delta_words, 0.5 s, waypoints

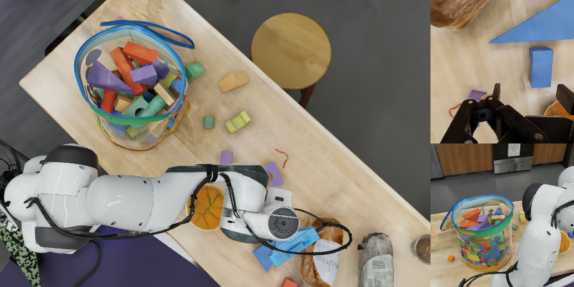R 135 1329 -1, 0 100 2, -84 1 -54, 80. Camera 1436, -1 99 17, 100 1 0

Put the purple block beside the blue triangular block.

R right 38 up 5 away 142 tipnear 1 cw 13 open 1
